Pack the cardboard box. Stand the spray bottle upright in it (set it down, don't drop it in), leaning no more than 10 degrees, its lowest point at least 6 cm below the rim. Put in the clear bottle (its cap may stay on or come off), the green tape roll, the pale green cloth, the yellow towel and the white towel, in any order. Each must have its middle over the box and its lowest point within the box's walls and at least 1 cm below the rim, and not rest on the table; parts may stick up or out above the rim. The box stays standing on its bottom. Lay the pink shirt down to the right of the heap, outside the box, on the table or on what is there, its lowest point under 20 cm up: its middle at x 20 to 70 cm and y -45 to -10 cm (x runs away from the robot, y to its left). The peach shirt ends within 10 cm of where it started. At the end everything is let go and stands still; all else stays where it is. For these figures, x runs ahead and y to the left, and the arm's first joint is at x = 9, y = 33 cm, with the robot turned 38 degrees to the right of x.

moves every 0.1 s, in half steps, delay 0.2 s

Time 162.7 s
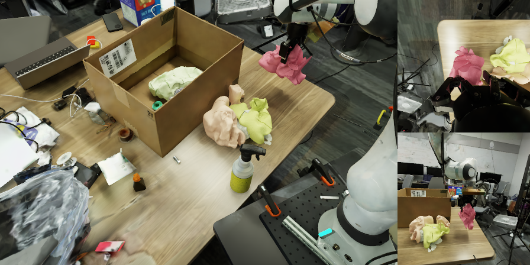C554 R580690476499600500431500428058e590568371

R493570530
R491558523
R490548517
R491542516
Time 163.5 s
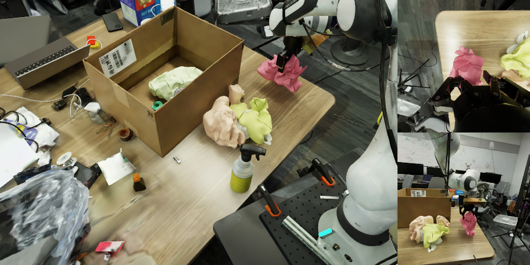C554 R581705481500600500431500428058e588576380

R492536511
R492530511500498500526
R492526511500498500526
R490520510499498502526
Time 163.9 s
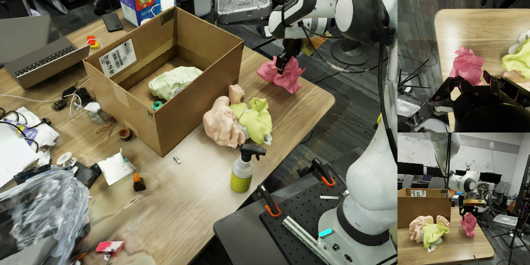C554 R581707481500600500431500428058e588577381

R491518509497498500519
R491518509497498500510
R493520507
R494520505
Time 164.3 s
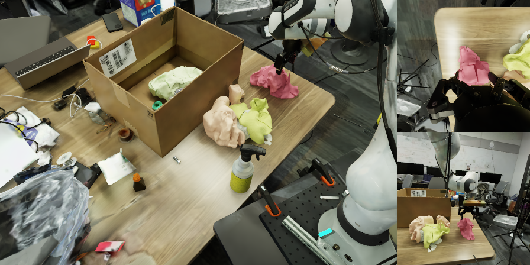C554 R581707481500600501431501428084e588578382

R495516504
R499508502
hold
R500496497
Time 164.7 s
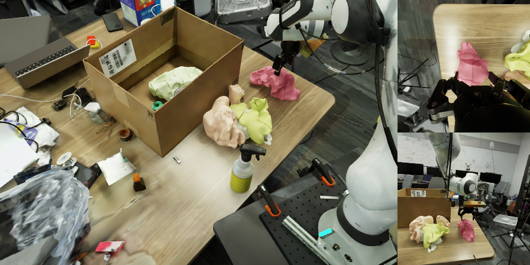C554 R580710482500600500432500427084e587579383

R501494496
R501494496
R501496496
R501496496
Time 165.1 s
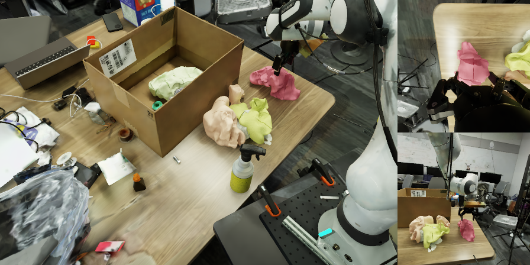C554 R580710483500600500432500427084e587580384

R501496496
R501496496
R501496496
R501496496
R501496496
R501498496
R501498496
R501500496
R501500496
R501502496
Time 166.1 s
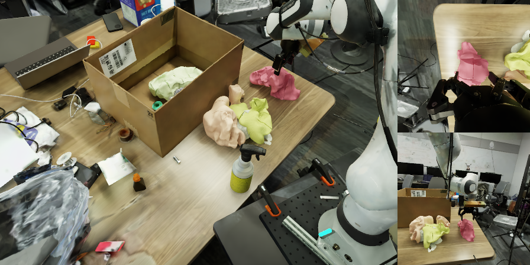C554 R580710482500600499432499427084e587580383

R501500496
hold
hold
hold
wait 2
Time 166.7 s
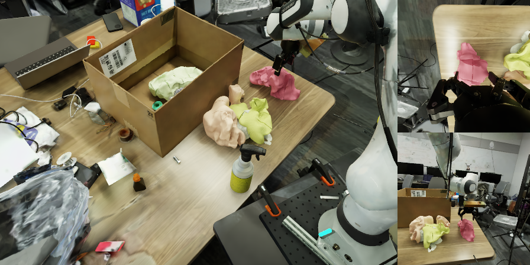C554 R580710482500600499432499427084e587579383

hold
R497466500
R498432499
R487414481
R479410460501498498500
R467440432500494497500
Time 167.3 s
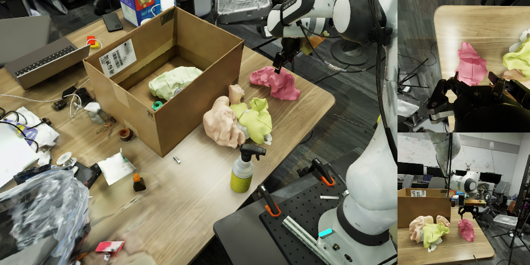C554 R579704482499600500432499427084e588576380

R460470412498494496500
R459494407499494494500
R459506407499496494500
R460508412502496494500
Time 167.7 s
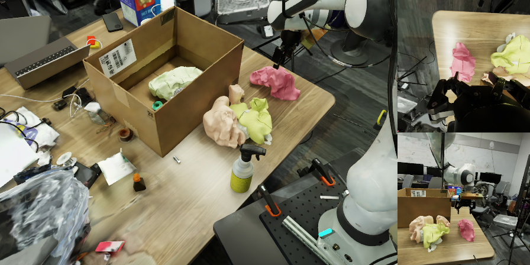C554 R573696473497600499434497425084e588569373

R462508416503496495500
R463504422505496496500
R467502430505498496500
R471500440505498496500
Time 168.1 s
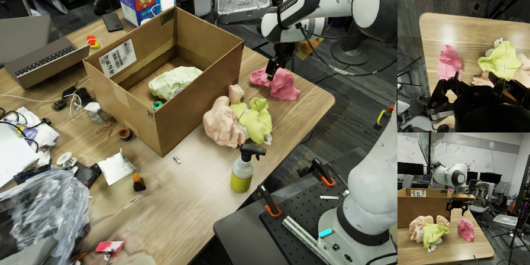C554 R567698461498600497437497422084e587565367

R478498452506498495500
R483498466506500495500
R487498473505500496500
R488498482505502496500
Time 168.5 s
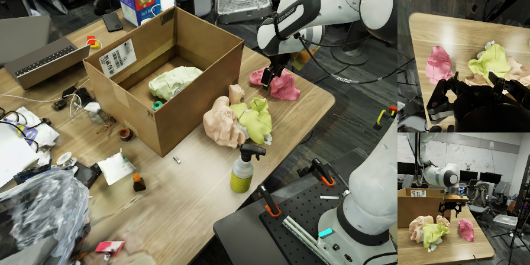C554 R561699450498600498439497421084e587562362

R491498489505502496500
R491496491505502496500
R490496493505502496500
R490496493505502496500
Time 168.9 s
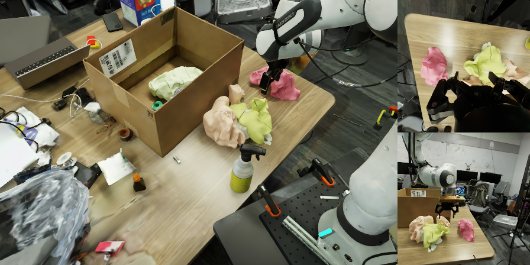C554 R560700446498600497440497420084e587560360

R490498493505502496500
R493496500505502496500
R497496505505502496500
R499496509507502497500
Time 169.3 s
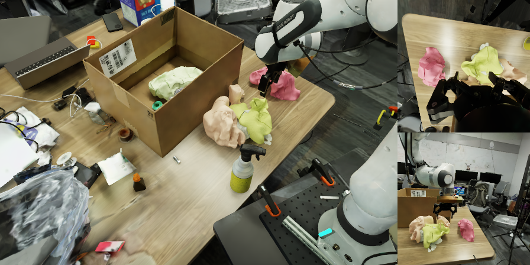C554 R559700444499600497440497420084e587560359

R499496512507502497500
R500496510505502496500
R500496510505502496500
R499496509
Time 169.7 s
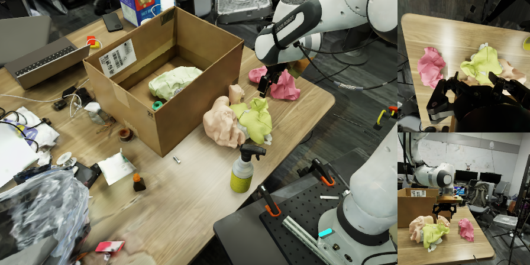C554 R558700443499600498441498420084e587560358

R500498507
R501498506
hold
hold
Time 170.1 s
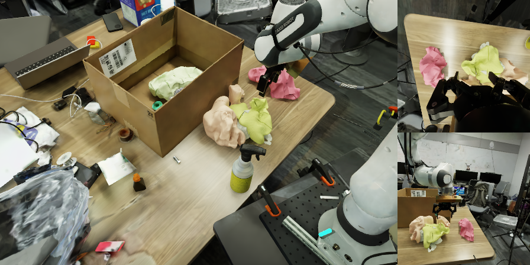C554 R558699444500600500440500420084e587559358

hold
hold
hold
hold
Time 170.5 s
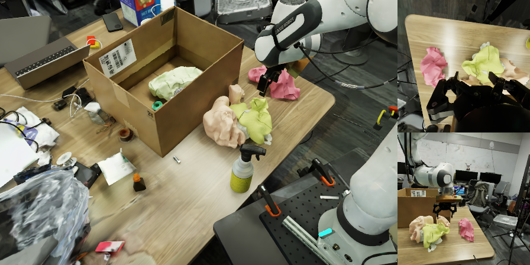C554 R558699445500600500440500420084e586560358

R497530505
R495560511
R493584513
R493606513
R492616511
R490614515
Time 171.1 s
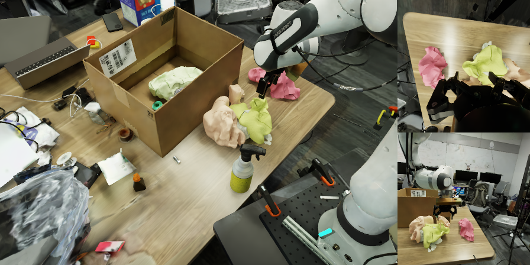C554 R559706445501600501440501420084e584563362

R487610515
R486604517
R487588515
R490572515497502505500
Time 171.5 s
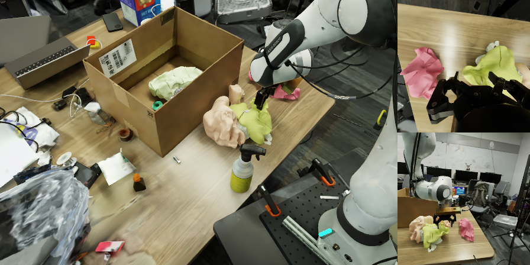C554 R559719445502600501440502420084e581568369

R491550513497502505500
R489538512498502506500
R489532509498502506460
R489530505497500505460
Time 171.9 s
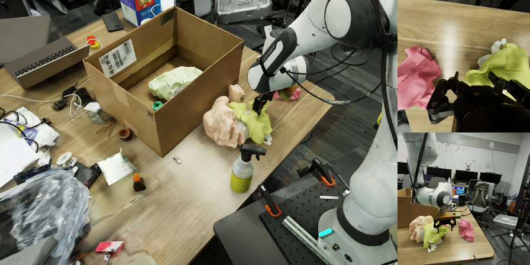C554 R559726446502600501440502420084e579573374

R490528503497500505460
R492528504497500505460
R495528504497502505460
R497524505498500503460
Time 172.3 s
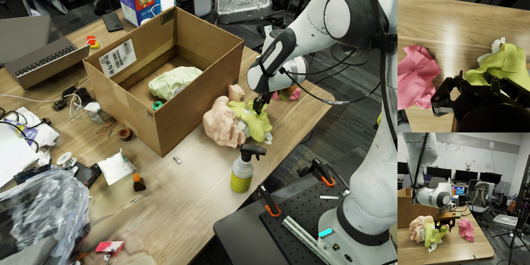C554 R558727446502600501440502420058e579574375

R498516506498500503460
R496508502499500502460
R497504500499500502460
R496504499
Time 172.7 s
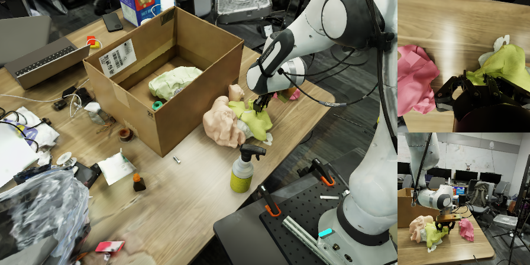C554 R558730447500600500439500421043e579575377

R496504499
R496504499
R497504498
R497466498
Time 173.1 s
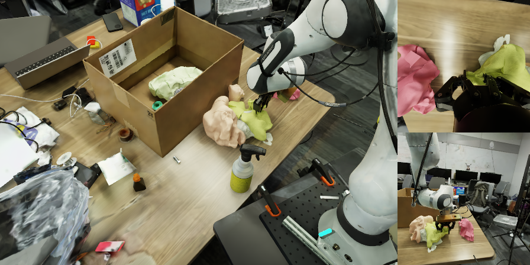C554 R558730447500600500439500421043e579575377

R497428498
R497380498
R497336493
R501356488
R504344483
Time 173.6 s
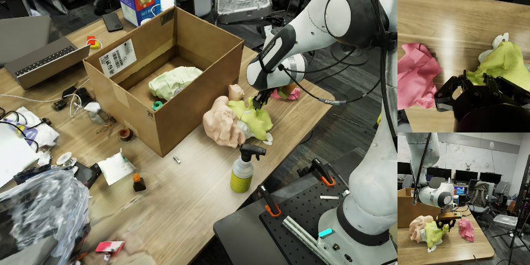C554 R557724449499600500439500421043e580573375

R507342476
R510330473499500494490
R509316474499500494490
R510358473500502493490
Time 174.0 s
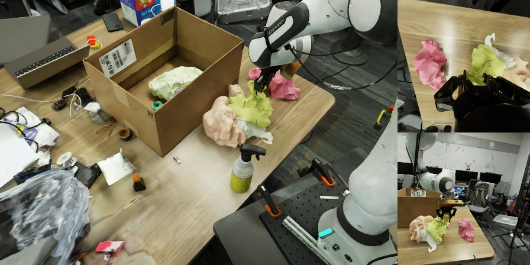C554 R555702451497600500440498420043e585563363

R510358475500502493490
R509356477500502493490
R508340481497504493490
R506326485499504494490
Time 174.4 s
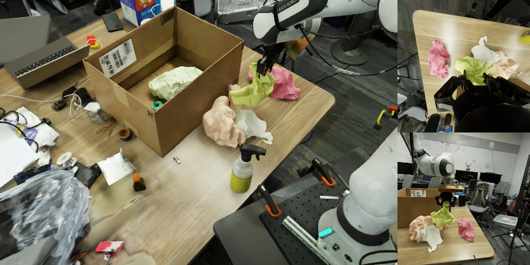C554 R553682450497600500441499419043e589557352

R509366484499504494490
R513414482500504493490
R517460480500504493490
R518484481499504492490
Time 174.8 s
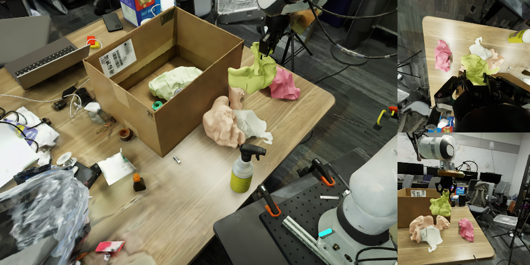C554 R552662451496600500441498419043e592554346

R518490481499504492490
R518490481499504492490
R513488485499504494490
R509488487
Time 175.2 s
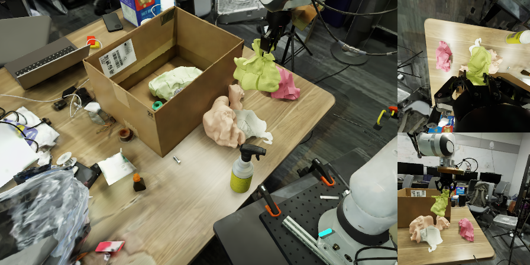C554 R553661450499600500441499420043e593553344

R505488489
R503492492
R502498494
R501502496
